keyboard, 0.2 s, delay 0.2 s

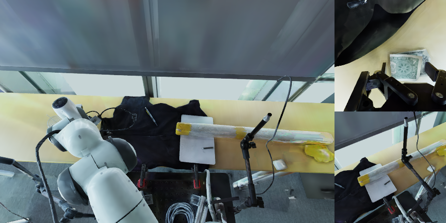R -472 1014 430, 0 100 0, -55 0 -84, 84. Camera 1029, 0 87 50, 100 0 0

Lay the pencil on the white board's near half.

> d6 r33 w1
